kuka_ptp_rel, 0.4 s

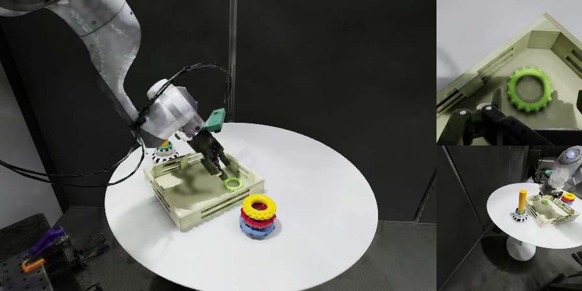R joints 10 37 -7 -109 -68 151 -62, 676 -17 61, 38 -49 -79, -78 -63 2, 85. Camera 187 -489 531, 60 64 -48, 72 -69 0

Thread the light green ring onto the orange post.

PTP_REL {A1 0.01, A2 -0.05, A3 0.02, A4 -0.03, A5 0.21, A6 0.00, A7 -0.11}
GRIP(85.3)
